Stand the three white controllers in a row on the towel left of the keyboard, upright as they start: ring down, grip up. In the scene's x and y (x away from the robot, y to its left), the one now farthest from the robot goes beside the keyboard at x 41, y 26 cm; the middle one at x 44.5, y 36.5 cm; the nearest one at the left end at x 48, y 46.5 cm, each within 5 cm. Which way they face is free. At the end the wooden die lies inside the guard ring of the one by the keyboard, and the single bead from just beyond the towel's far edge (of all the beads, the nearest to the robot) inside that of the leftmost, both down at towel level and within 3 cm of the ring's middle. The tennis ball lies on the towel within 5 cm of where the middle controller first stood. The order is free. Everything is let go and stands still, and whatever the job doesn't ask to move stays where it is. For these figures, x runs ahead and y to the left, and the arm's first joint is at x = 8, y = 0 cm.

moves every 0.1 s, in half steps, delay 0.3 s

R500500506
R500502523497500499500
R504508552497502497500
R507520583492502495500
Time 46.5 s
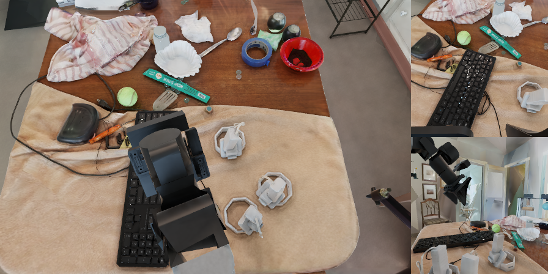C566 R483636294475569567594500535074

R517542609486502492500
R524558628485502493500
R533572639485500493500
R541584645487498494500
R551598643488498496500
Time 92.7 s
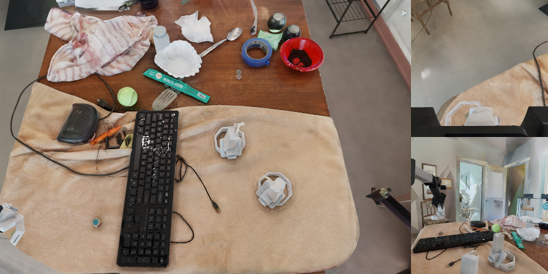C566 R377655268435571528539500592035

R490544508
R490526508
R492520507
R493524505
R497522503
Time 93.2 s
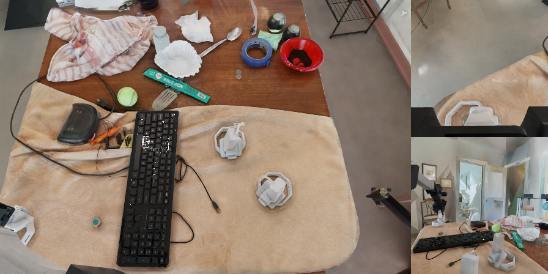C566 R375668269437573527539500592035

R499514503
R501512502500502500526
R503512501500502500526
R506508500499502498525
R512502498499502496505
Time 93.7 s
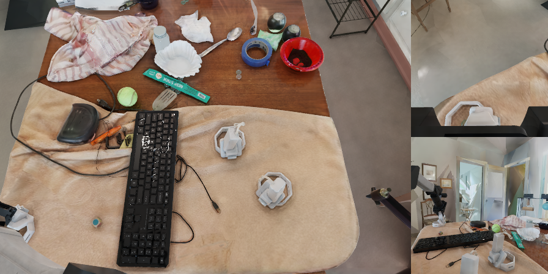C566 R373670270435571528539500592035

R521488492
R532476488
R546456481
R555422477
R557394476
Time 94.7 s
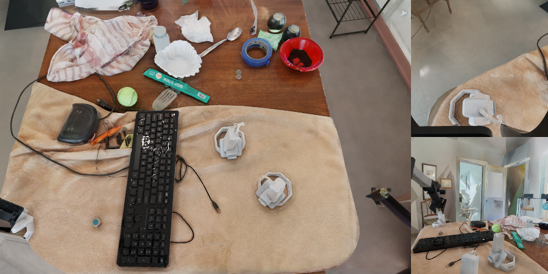C566 R381661267434570528539500592057

R529498487496502491500
R526496488497502493500
R524494489495500493500
R522490490496500495500
R518486491
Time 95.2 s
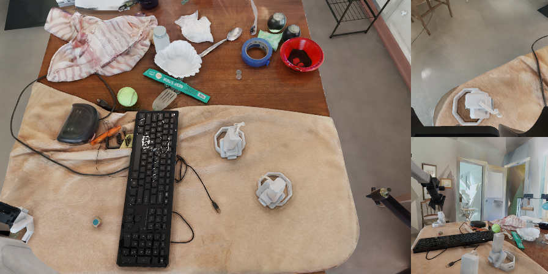C566 R384657265434569529539500592054

R512484493
R507486497
R504494499
R502504499
R500508500
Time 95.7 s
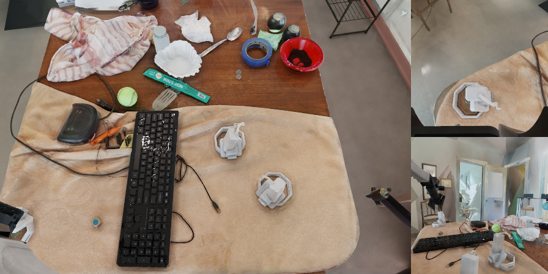C566 R387655264435571528539500592054

R500506500
R498504501
R496504501
R498504501
R498504501
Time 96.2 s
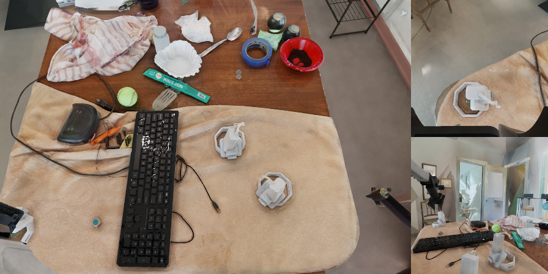C566 R387655264435571528540500592054

R498504501
R498502501
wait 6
R504500509500504500500
R523498534499512498500
R558494568499526496500
R599490606498542494500
R646480633498556494500
R685464646500570494500
R719454645500580496500
R748456631500588494500
R773468607499594492500
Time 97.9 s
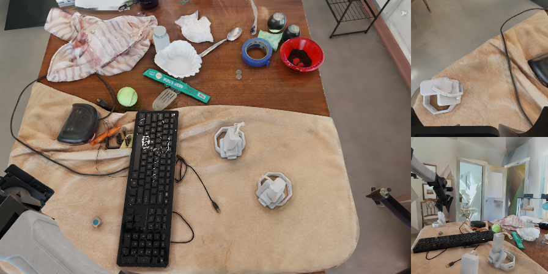C566 R407657285447575540562502578054

R791478577496598489500
R800486542496600489500
R797490506496602489500
R786492472496602489500
R764496442496598491500
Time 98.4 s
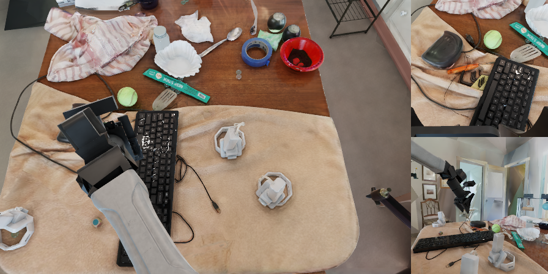C566 R462651309483576562597500526054

R739500419496594491500
R708504401495586491500
R677506395495578491500
R642506395495570491500
R610506406495558491500
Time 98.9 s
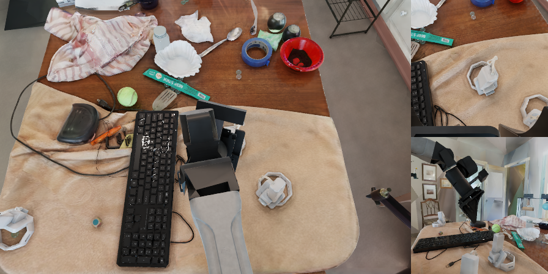C566 R512651302524577558594496466054

R579506421495544491500
R550502445497530493500
R525500465498516494500
R512498481499508496500
R508496486497504497500
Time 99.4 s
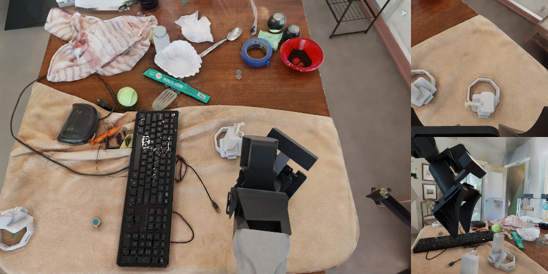C566 R537652285548577542572493431054

R507496489497504497500
R507496489
R505496490
R505496492
R504494494
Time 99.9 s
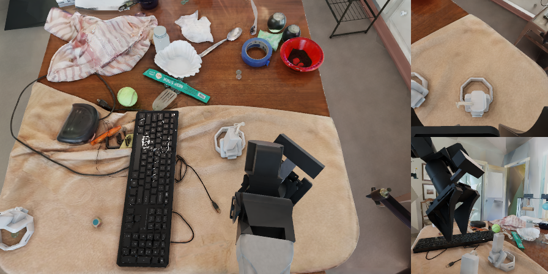C566 R539652283550577540569492428054

R501494497
R502494499
R501494502
R500494504
R500496504
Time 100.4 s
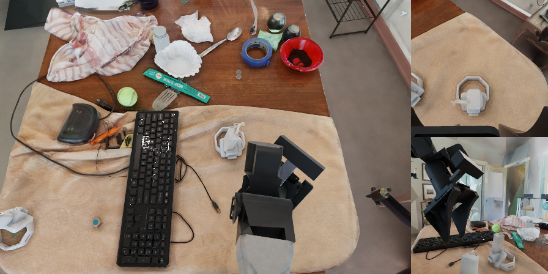C566 R540653281551577537568490427054

R500496504
R500496504
R500496504
R500498504
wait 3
R505512507
R509524514
R521548526502498499500
R528574534
R525586533496494501500
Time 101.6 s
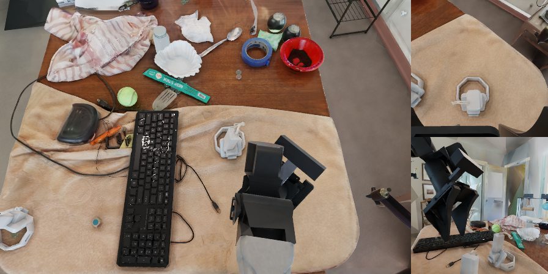C566 R540652282552577538568491427054

R520580535496492501500
R517568539501492502500
R517560539503492501500
R516562532503494501500
R510548520501494502500
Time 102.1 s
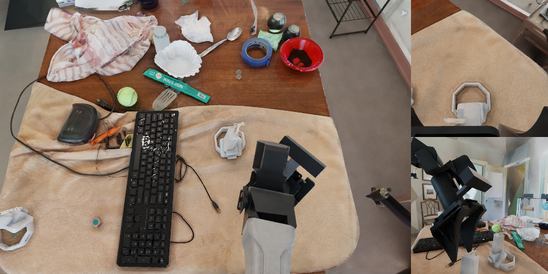C566 R545663287553576537567490426054

R502534512501494502500
R498522507501494502460
R497522503499494503460
R495524498497494503460
R494526496495494504475
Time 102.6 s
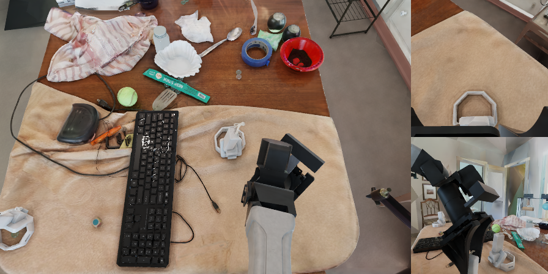C566 R548668291553575539567491426047

R493526494495496504475
R493526494495498504475
R495510491495498504490
R493496492495500504490
R493470492496500506490
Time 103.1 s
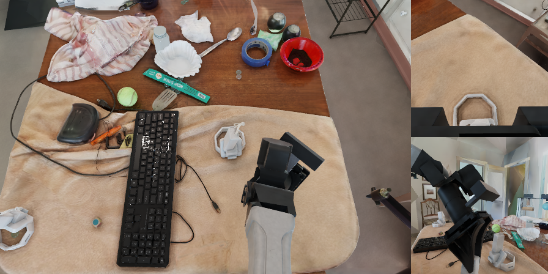C566 R548668292553574540568490428025

R493444492496498506490
R486422490
R484408487
R467412474
R451424461
R449448459
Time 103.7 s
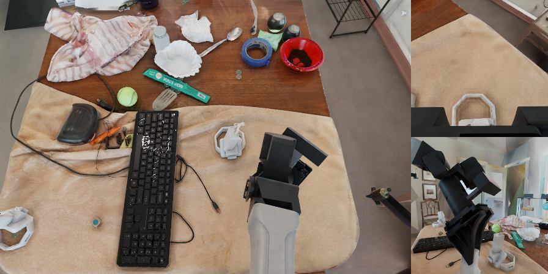C566 R548661291551577539569490429024

R463466463
R481474471497508497490
R487474477500508496490
R487472483502506495490
R489468487507506495490
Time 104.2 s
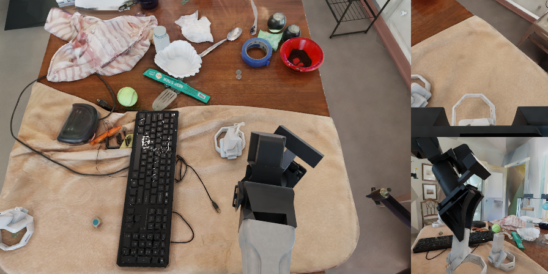C566 R539653286549578539571491430024

R489468487507504495490
R492470490507504495490
R497472493505504496490
R502476493504504494490
R502476495504504494490
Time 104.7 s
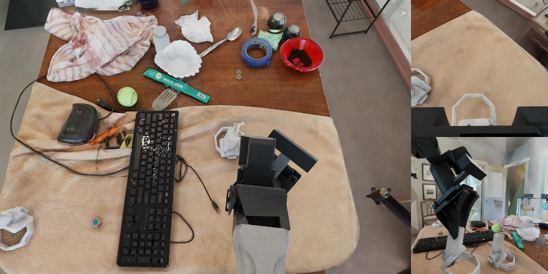C566 R536652284549578538570491430024

R503474497504504494490
R502474499507502495490
R504476500507502495490
R503482501505502496490
R501490502
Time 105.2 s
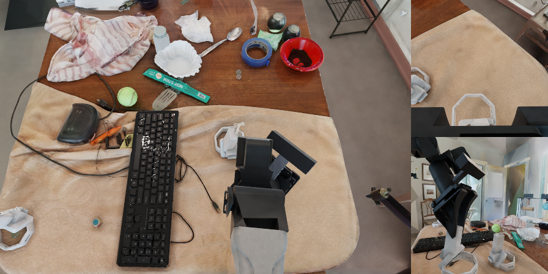C566 R536652283550578537569490429024

hold
R500504500
R500506500
R500506500
R500504500
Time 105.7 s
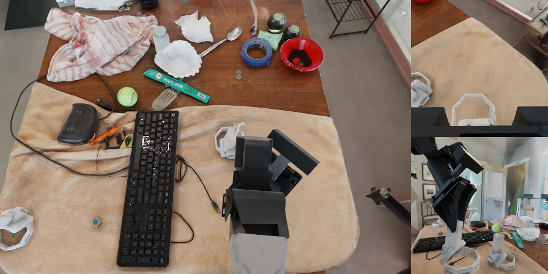C566 R536649283552576539569491428024

R500504500
R500504500
R500504500
R500504500
R500504500
R500504500
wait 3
R495502504501498502490
R480500516501490502490
R456496531501482502490
R425490551501470502490
R395484567503460501490
R369480572503452501490
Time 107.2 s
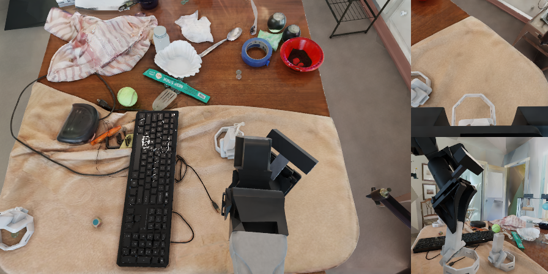C566 R535650284551577539570490429024

R344482569503444501490
R320484561503440501490
R297486546503436503490
R278490528501432504490
R262492504501430504490
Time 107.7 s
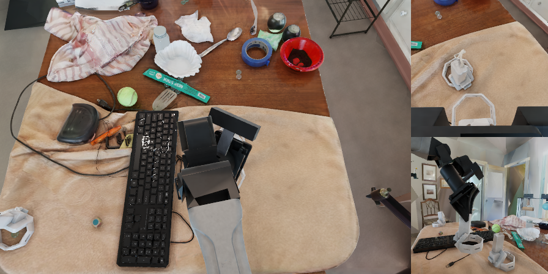C566 R510648297537577552588489454024

R254496477501428504490
R254500449501430504490
R264504424501432504490
R279506406501434504490
R299508391500438504490
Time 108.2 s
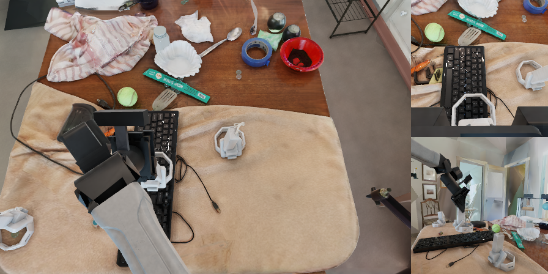C566 R463648298508577563599489501024

R322506385500444506490
R349506388500452506490
R379504400500460506490
R409502421500470506490
R439500450500480506490
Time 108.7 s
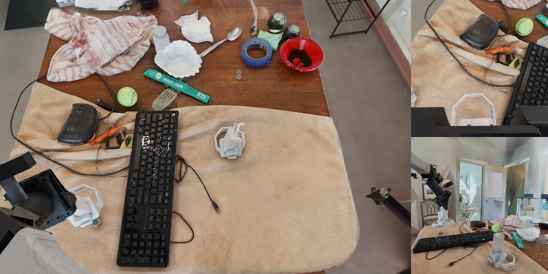C566 R421651275481577560589488543024

R464496479502490506490
R480494499502494506490
R484492504502496506490
R484492504502496506490
R484492502500498506490
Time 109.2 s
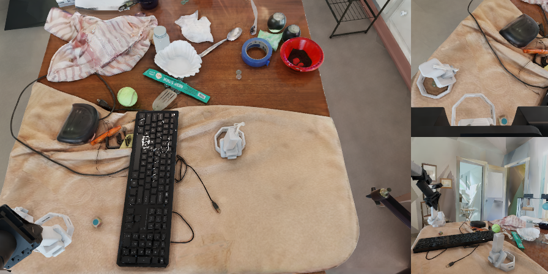C566 R407653261471578556581489558024

R484492502500498506490
R485492501
R490496502
R494500500
hold
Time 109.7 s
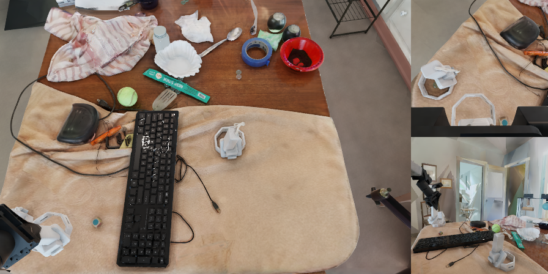C566 R406652262469577556581490558024

hold
hold
hold
hold
R496512508
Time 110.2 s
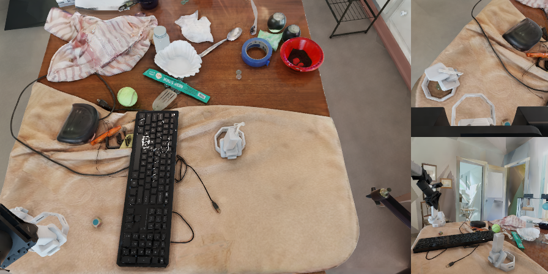C566 R405652261468577556580491559024

R492526514
R486546520
R485562523
R492568518
R498570511
R500556506
R500544504
R501538502
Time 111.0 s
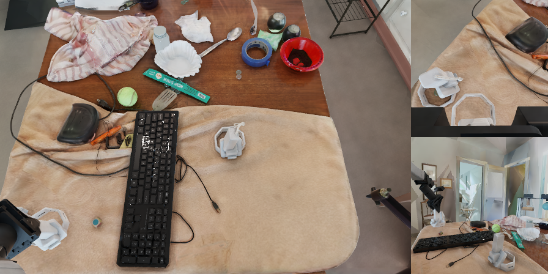C566 R402659265468576556581491558024

R504542500
R508538499
R510530498
R508522499500500496526
R508518499500500496526
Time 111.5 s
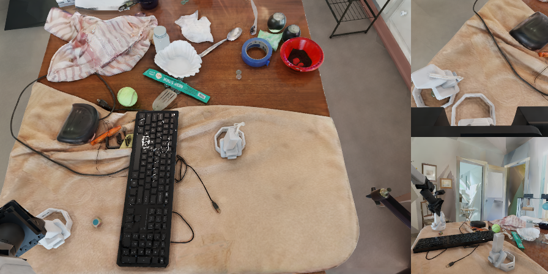C566 R401666266467576556580492559024

R514514497500500496525
R519512493500500494500
R528502483499500492500
R532486477498500494500
R544464464
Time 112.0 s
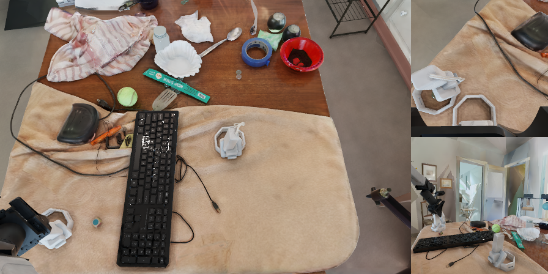C566 R400666266466575556580493559050

R555444454
R559428446
R560424443
R559442452500504494500
R558462461498506490500
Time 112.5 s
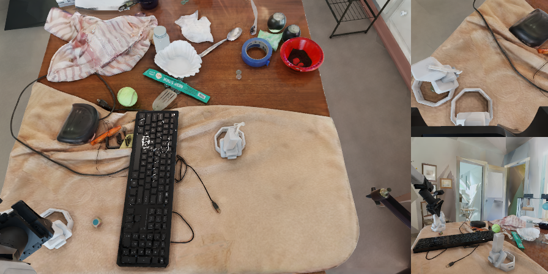C566 R403663263466576555580492560050

R548484475498506488500
R541492485498506490500
R533490490500504494500
R527488492
R524486491
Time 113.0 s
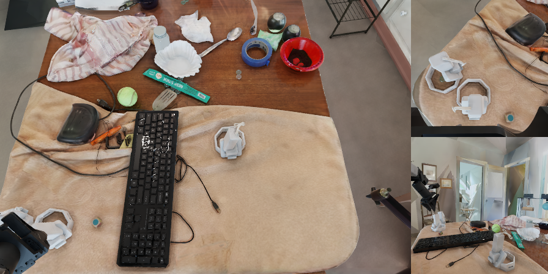C566 R408654256466576555580492560050

R524486491
R521488492
R515496494
R509504496
R506510498
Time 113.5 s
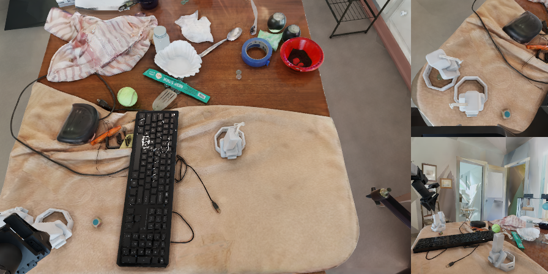C566 R410652256467576556580492559050

R502508499
R497506499
R498504501
R498504501
R498504501
